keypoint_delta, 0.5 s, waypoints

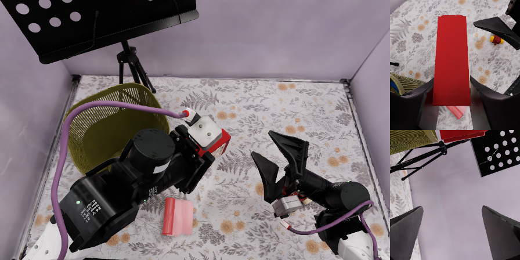R 156 565 263, -88 -19 43, 28 -95 16, 86. L 6 515 214, 64 50 58, 66 3 -75, 33. Camera 873, -1 87 48, 100 1 0

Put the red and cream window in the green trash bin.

R534496511523519541533515554 L413484529413480593445483529
